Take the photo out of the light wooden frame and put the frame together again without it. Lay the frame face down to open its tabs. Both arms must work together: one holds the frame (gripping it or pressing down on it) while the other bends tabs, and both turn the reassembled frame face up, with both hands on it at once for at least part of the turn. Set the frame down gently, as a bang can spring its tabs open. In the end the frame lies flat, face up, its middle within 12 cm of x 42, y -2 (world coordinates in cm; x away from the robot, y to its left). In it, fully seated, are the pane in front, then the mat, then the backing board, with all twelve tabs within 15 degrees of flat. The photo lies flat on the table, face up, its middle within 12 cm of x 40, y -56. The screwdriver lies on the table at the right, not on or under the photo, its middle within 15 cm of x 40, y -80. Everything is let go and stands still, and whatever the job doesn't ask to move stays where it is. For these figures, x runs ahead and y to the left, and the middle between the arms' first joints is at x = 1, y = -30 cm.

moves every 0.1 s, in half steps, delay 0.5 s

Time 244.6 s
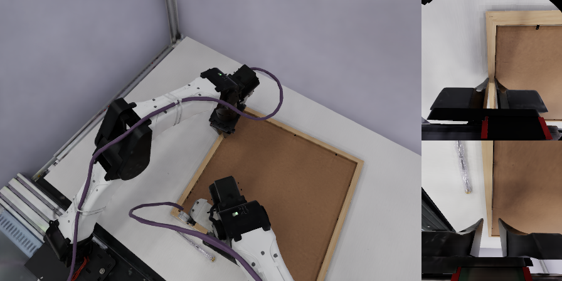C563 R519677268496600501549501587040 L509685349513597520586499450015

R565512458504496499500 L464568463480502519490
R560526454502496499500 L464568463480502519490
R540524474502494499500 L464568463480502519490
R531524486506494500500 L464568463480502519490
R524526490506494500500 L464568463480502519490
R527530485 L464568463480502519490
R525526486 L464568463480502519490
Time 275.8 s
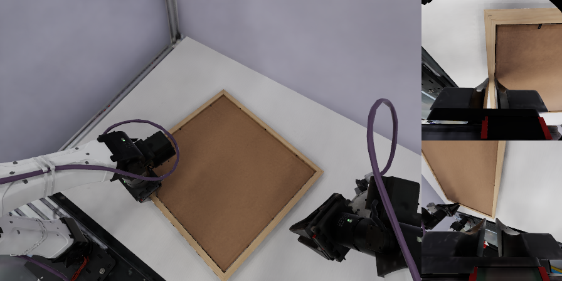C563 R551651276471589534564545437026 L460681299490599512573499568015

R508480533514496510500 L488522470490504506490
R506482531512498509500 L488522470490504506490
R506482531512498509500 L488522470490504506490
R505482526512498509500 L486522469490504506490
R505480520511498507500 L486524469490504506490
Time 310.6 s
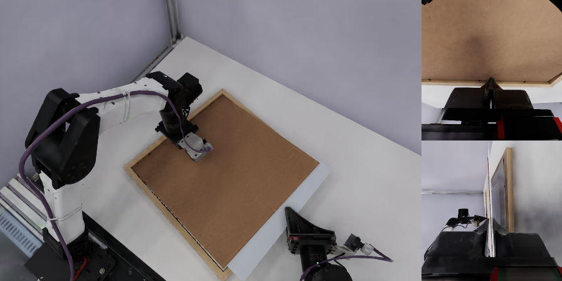C563 R553673289504520598512597480010 L471686347504600494430498429000

R496492499 L440616446465498522500
R496494499 L440614446463498521500
R498494501 L440612446465498522500
R498496501 L440612446465498522500
L440612446465498522500
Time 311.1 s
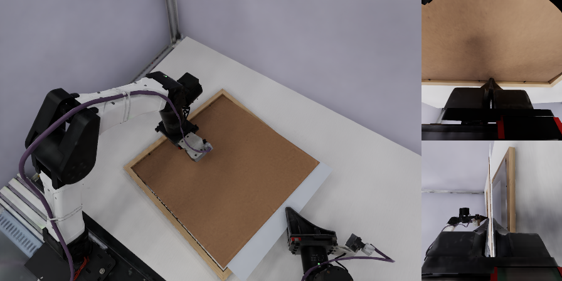C563 R553672289503518598512597482010 L471686347504600494430498429000

L440610446465498522500
R498502499500500500490 L440610446465498522500
R500506500500500500490 L440610446465498522500
R500506500500500500495 L440608446465498522500
R500508500 L440608446463498521500
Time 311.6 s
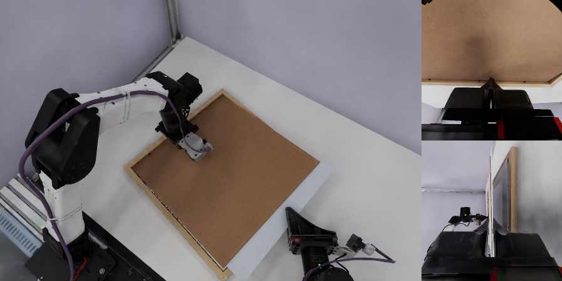C563 R553672289503517598513598483010 L471686347504600494430498429000

R500510500 L440608446463498521500
R500510500 L440608446465498522500
R500512500 L440608446465498522500
R500512500 L440608446463498521500
R500512500 L440608446463498521500
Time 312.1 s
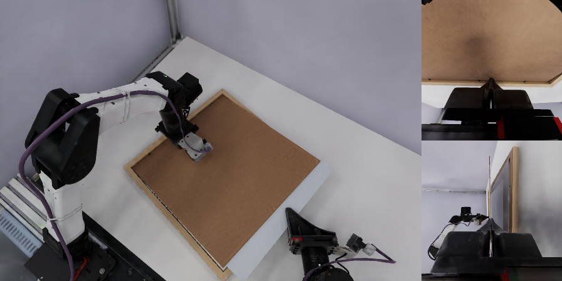C563 R553671289503516599513598484001 L471685347504600494430499429000

R500512500 L440608446465498522500
R500512500 L440608446465498522500
R500510500 L440608446465498522500
R500510500 L440608446463498521500
R500510500 L440608446463498521500
R502510499 L440610446465498522500
R502510499 L440610446465498522500
R502508499 L440610446463498521500
R500508500 L440610446465498522500
R500508500 L440610446465498522500
R500508500 L440610446463498521500
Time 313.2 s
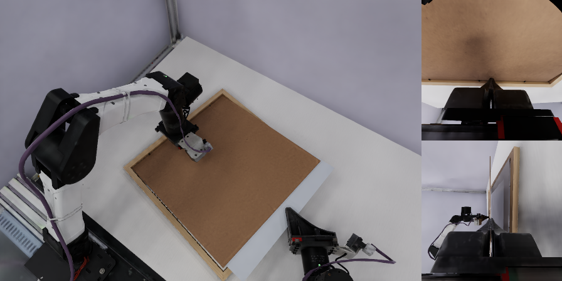C563 R553671289503515599513598484001 L471685347504600494430499429000

R502508499 L440612446463498521500
R502506499 L440612446465498522500
R501506498 L440612446465498522500
R500506500 L440612446465498522500
R500506500 L440612446463498521500
R500506500 L440612446463498521500
R500506500 L440612446463498521500
R500506500 L440612446465498522500
R502506499 L440612446465498522500
R519486484493500496500 L440614446463498521500
R533466470488500492500 L440614446463498521500
R548452453486500490499 L440614446465498522500
R556448441487500486499 L440614446465498522500
R553458436487498488499 L440612446465498522500
R549466435486496490499 L440612446465498522500
R548464432486496490499 L440612446463498521500
R546464432484494489499 L440610446463498521500
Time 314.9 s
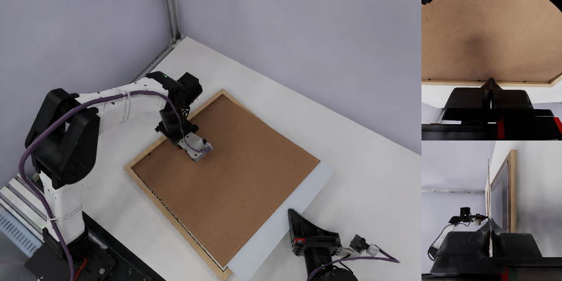C563 R557668286504520598515597480001 L471685347504600494430498429000

R543464433484494489499 L440610446463498521500
R542462437484494489499 L440610446465498522500
R541458441484492489499 L440612446465496522500
R541456441484492489499 L440612446463498521500
R542456439484492489499 L440612446465496522500
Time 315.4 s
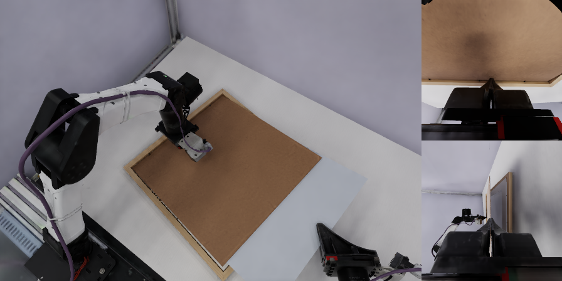C563 R570658273508526596522594473001 L471685347504600494430499429000

R540458436484492491499 L440614446465496522500
R541462434484492491499 L440614446465498522500
R539466434485492494499 L440614446465496522500
R539470432489490495499 L441616444465496522500
R538474430492490498499 L441616444465496522500
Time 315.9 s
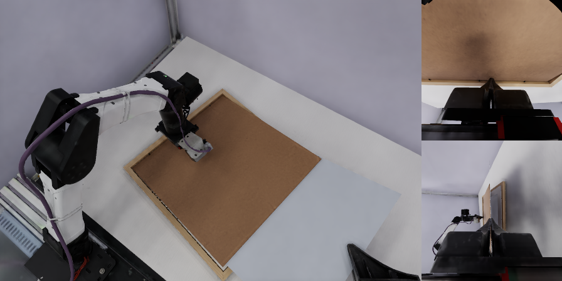C563 R582649262510533594528590466001 L471685347504600494430498429000

R538474430492490498499 L441616444465498522500
R536474435494490500499 L441616444465498522500
R516484457495488503499 L441618444465498522500
R509482461495488505499 L441618444465496522500
R501482465495488505499 L441618444465496522500
